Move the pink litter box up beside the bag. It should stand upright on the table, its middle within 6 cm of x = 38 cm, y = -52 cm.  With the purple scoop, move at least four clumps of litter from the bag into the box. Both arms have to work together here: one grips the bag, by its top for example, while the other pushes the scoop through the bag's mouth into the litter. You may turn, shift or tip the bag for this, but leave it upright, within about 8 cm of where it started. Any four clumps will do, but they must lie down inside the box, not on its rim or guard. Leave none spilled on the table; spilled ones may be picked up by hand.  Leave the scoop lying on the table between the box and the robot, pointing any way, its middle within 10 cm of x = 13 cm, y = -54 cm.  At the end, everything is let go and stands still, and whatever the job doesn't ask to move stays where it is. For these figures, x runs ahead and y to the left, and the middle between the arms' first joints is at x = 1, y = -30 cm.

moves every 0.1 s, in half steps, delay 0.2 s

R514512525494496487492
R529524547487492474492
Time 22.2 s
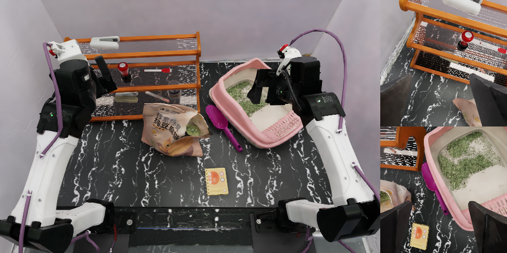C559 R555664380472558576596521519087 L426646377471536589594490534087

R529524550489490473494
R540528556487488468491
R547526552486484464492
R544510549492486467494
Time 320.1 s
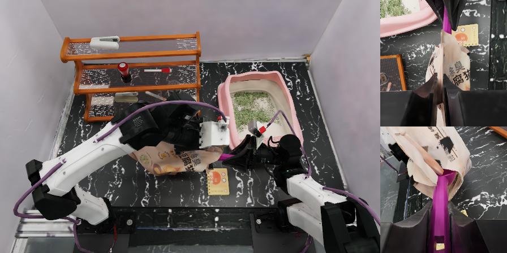C559 R525696337401504515515537592020 L507665333564575518497525403006

L488536487492504515495
L488536487492504515495
L488536487492504515495
R504500496504498499490 L486534488492502515495
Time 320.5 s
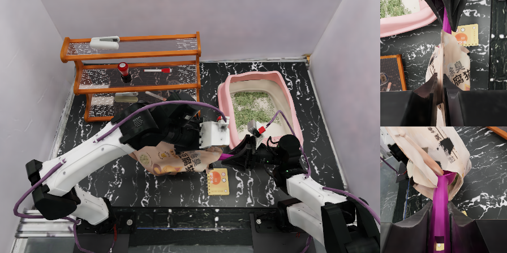C559 R524696337401504515515537592020 L507665333564575518497525403006

R506498492507496499490 L485532489495502515495
R510496488510496499490 L482532486497500511495
R512494484510496496490 L480530483498498510495
R515492481510496496490 L478528482500498508495
R517490480512496495490 L475526482500496506495
R518492484509498495490 L475526485498494504495
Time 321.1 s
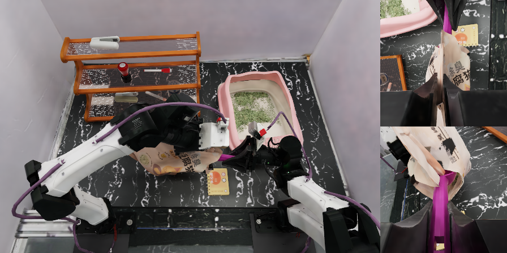C559 R525696336401504515515532594020 L507665332565574518497526404006

R518494487509500495490 L474524486499494501495
R517492490509502495490 L471522489497492500495
R519490491510502496490 L469520493494490497495
R517490492510502496490 L468520494494490497495
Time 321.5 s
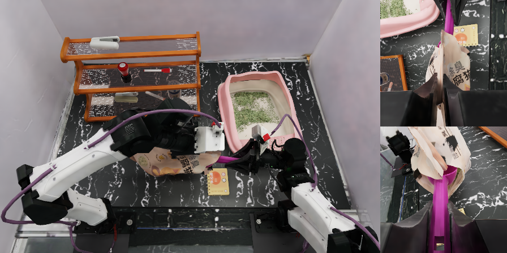C559 R527694333401505516517525595020 L505665330567572520497529404006

R517488495509502498490 L470520497493488495495
R513488496507502496490 L473520497493490498495
R513486499509502498490 L473520500492490500495
R513482499509502498490 L475522499492490500495
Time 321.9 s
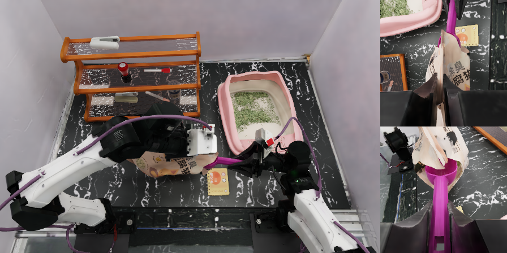C559 R529694332402505518519519596020 L502664329570568522500531405006

R513474499510502499490 L472520499492490500495
R507474499508500500490 L475522499492492500495
R504474499508498500490 L480524499491492502495
R503476500506498500490 L487524498490494504495
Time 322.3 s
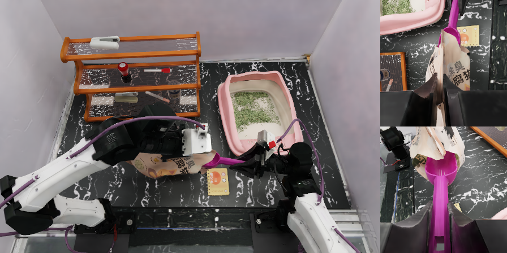C559 R531694332402506521522516596020 L499663329571566524503531405006

R503476500506498500490 L490524498491494505495
R503476500506498500490 L490524498491494505495
R501476501506498500490 L490524498491494505495
R501478501506496500490 L490524498491494505495
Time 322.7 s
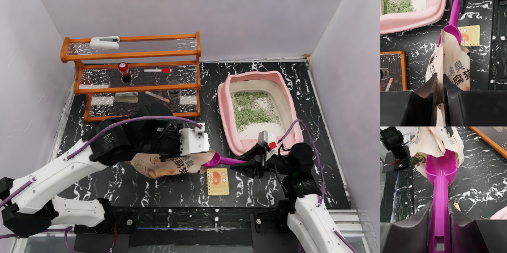C559 R531694332403506521522516596020 L499663330572565525504531405006

R500484500504498502490 L492524497491496505495
R501492501 L493524495493498507495
L495526494493498507495
L495526494493500507495
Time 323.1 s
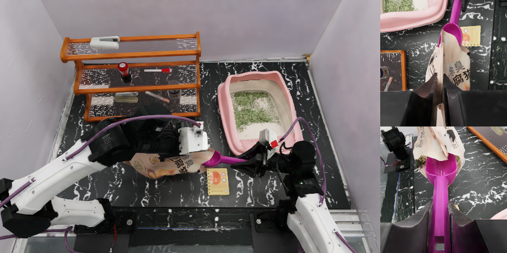C559 R531691331402506520521514597020 L498663330572565526506531405006

R504500496501502499490 L487520495492500500495
R510502491502502496490 L480514496492500494495
R513500488503504494490 L472510499491500490495
R513502485503502494490 L472508499491500487495
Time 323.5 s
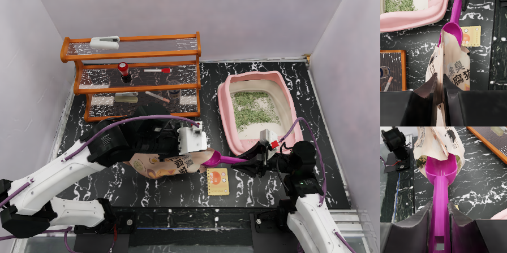C559 R532691331402505520521513597020 L497663330572564526507531405006

R512504484 L472506499491502487495
R512508481496500496490 L473506497492504485495
R508508482494498497490 L486508494493506490495
R508506476493494498490 L488506492495508491495
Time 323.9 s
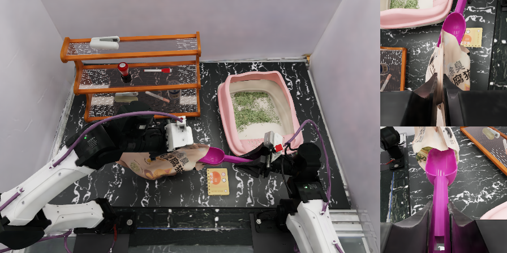C559 R534689331403506525525507596020 L492662332576558528513528405006

R508508476492492500490 L493506493495510494495
R508508476490492501490 L493500493495510491495
R507506478493492501490 L495500494495510491495
R505504476493492501490 L495502494496508493495
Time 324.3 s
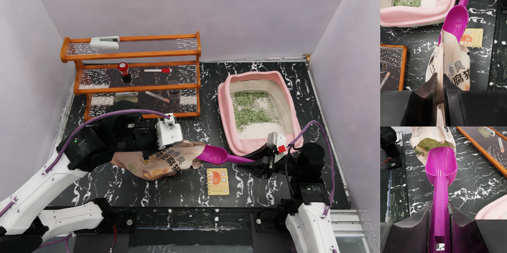C559 R537688331404507528528505596020 L488662333579555529516526405006

R505502479494494503490 L493504495497508494495
R507500480494494503490 L493504495497506494495
R501504480493492504490 L497502494499508496495
R498506480491492502490 L502504493497508497495
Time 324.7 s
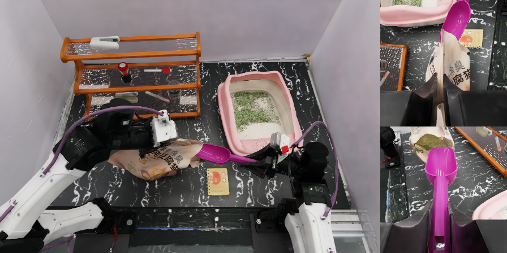C559 R539687331405508529530505595020 L486662334580553528517525405006

R494508481491490502490 L506502492499508499495
R494508481491490502490 L506500492500508497495
R494506481491490502490 L508500490500508497495
R494508481490490504490 L508500490500508497495
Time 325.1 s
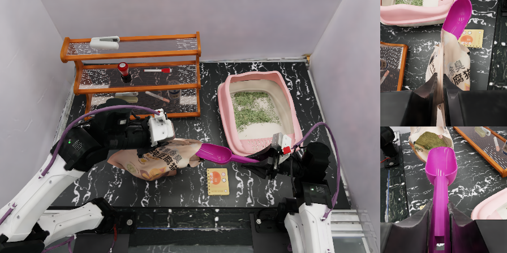C559 R539687331405508530530504595020 L485662334580552529518524405006

R495506486490492504490 L506500492500508497495
R496506490493494504490 L506500492499508499495
R497504494 L507500493499506499495
R497504497 L506500495
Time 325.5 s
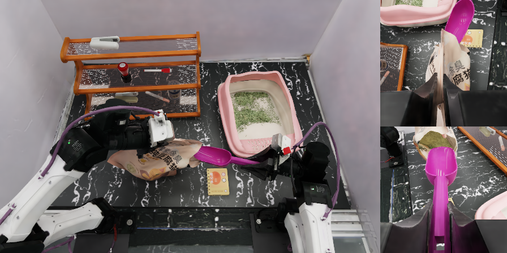C559 R539687329404507527527506596020 L485662333581552528517525405006

R499504499 L506500495
R500506500 L504500496
R501506501 L506500495
R501506501 L506500495
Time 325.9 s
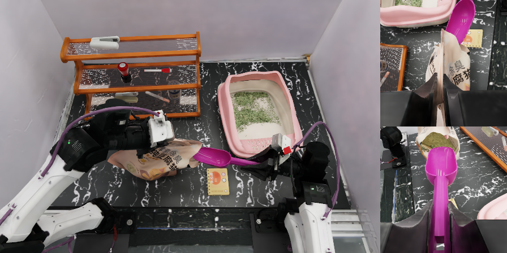C559 R539687328404507525526508596020 L485662333581552528517525405006

R500504500 L506500495
L504500496
L504500499
L504500499
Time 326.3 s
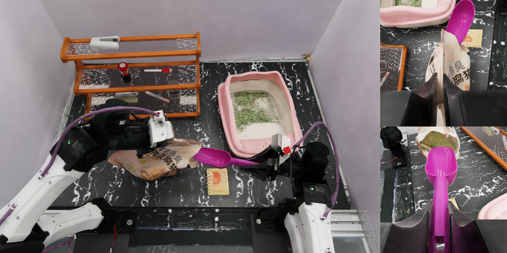C559 R539688328404507525526509596020 L485662333581552527516525405006

L504500499
L506500497
R516492482498506486490 L504500496
R536484465494510470490 L506500497
R546470461489520464490 L504500499
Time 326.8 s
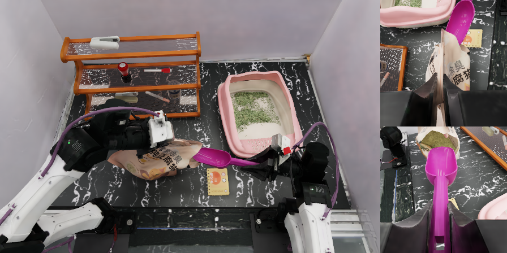C559 R539688328404507525526508596020 L485662333581552527516525404006

R549472453484526458490 L504500499
R549470458485534457490
R547458468491540460490 L504500499
R529476493498538477490 L504500499
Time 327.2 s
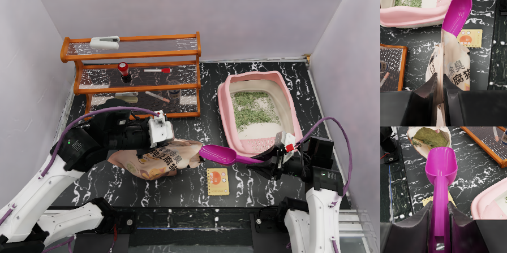C559 R544685329408517534536507593020 L485662333581552527516525404006

R508514515500534497490 L504500499
R488538535501524516490 L504500499
R485528552502520526490
R486508559503518527490 L504500499
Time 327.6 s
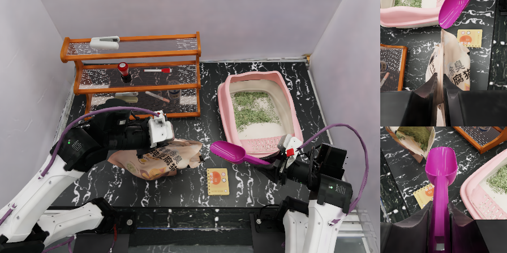C559 R548683327418527550552499586020 L485662333581552527516525404006

R489492556506518524490
R489482548510514520490
R491484541511512515490
R494486535511510512490
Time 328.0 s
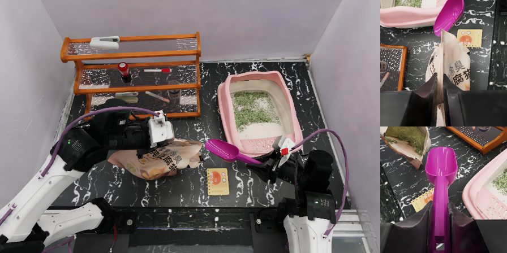C559 R544690332417518553554507584020 L485662333581552527516525404006

R496486531511508509490
R496490528511508509490
R495492524510508508490
R493494522508506509490
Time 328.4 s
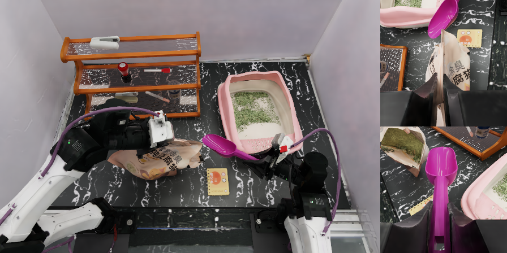C559 R542691335417512554555509583020 L485662333581552527516525404006

R499490520508508506490
R503488519510508505490
R503486516507508502490
R504486513507506502490
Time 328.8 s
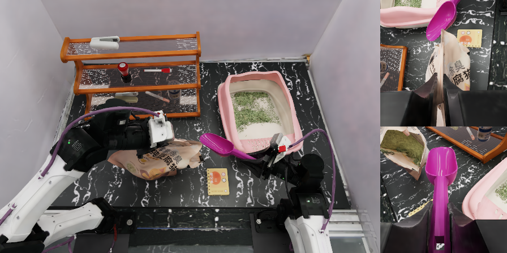C559 R541692337416509553554511584020 L485662333581552527516525404006

R505488512506506500490
R505490512506506500490
R504492510504506499490
R504496507
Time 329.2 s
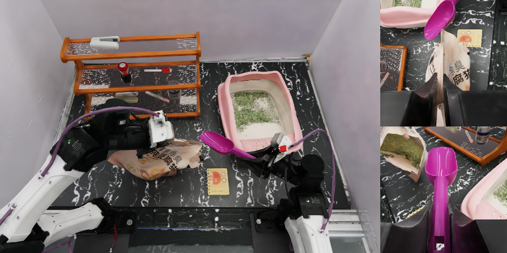C559 R541691337416507554554510583020 L485662333581552527516525404006

R503498506
hold
hold
hold
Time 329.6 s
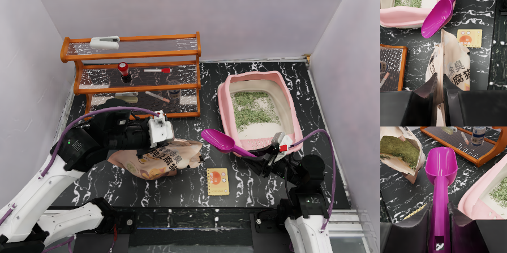C559 R541691338418506556557509582020 L485662333581552527516525404006

hold
hold
R499496499
R499496499
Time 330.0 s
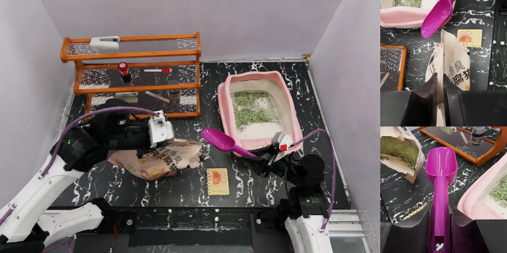C559 R541691339418507557557509582020 L485662333581552527516525404006

R499496499
hold
hold
hold
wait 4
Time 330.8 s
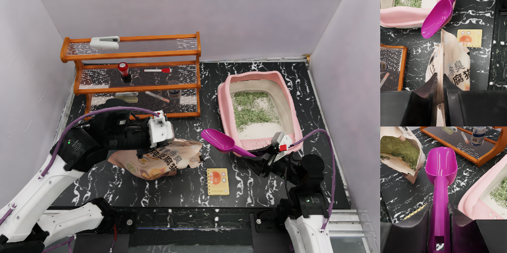C559 R541691338418507556557509582020 L485662333581552527516525404006

hold
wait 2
R513502472494494487490
R524500446486490475490 L503500500
R532486431486490470490 L503502500500502500495
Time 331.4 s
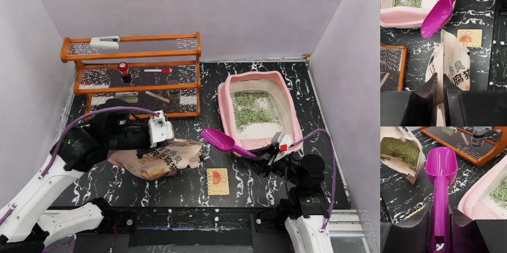C559 R541690338418507556557508582020 L485662333581552527516525404006

R529484422483486469490 L501502501
R514498420476480476490
R504502421468476483490
R491496425469474490490 L501502501
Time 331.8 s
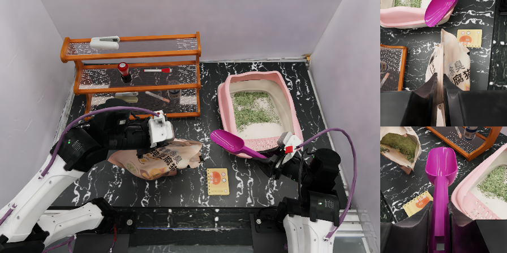C559 R548682333422520559560497580020 L485662333581552527515525404006

R486484429472474493490 L500502503500504500495
R478476447476478497490
R476474465475484499490 L503502503500504503495
R468482483473486500490 L507504502501504504495
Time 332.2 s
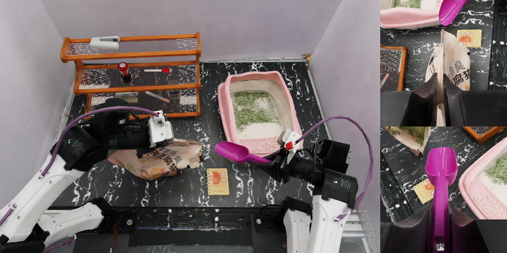C559 R550679327421537549553501585020 L485662333582551526515525404006

R463486498469488501490 L508502503503504506495
R462488515466492501490 L508502503502504509495
R463488525463496501490 L511502503502504509495
R468492527467498503490 L517504501504504513495
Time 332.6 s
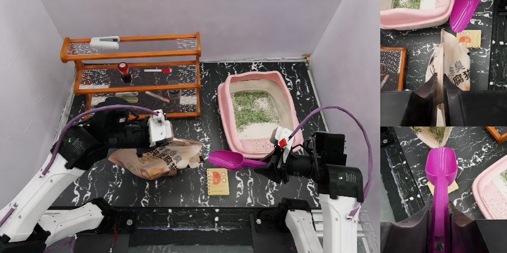C559 R545676323417544535542507591020 L485662334582551525514524404006

R473496521470500506490 L518504499505504514495
R482508513474502510490 L526504498506502519495
R487514506478504515490 L527504500506500522495
R490518501481504517490 L530504500507498523495
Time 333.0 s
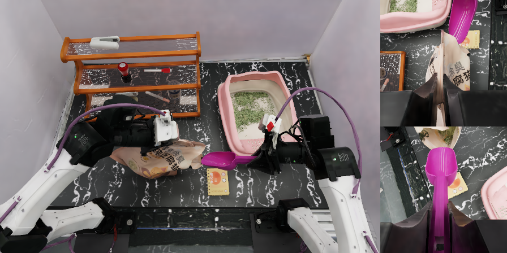C559 R541676326416549523538521590020 L488662333582553521509525404006

R489526497479504519490 L530502500507498523495
R490532492478502523490 L528502501507496523495
R490530492479502524490 L525502501507496523495
R492530488483502526490 L525502501509494522495
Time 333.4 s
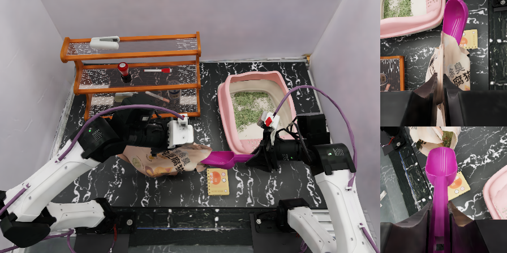C559 R540679328416549523540528587020 L495662332578560518502527404006

R492530485485504528490 L524502503509494522495
R492530483487504528490 L521506502509494522495
R494526484489502526490 L515504505509492519495
R494516484492500524490 L510502505508492517495
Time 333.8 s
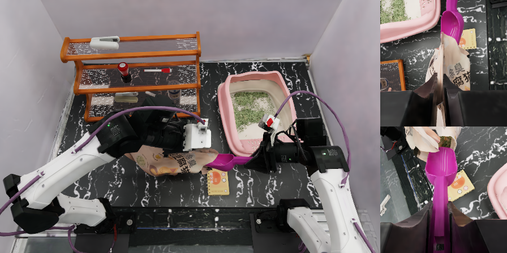C559 R541685328414545523542538583020 L503664331573566515496527404006

R492512485490500522490 L505500506508490515495
R491514484492498521490 L504500507509490513495
R491516484491498519490 L503498506508490512495
R491514484491498519490 L503498506508492512495
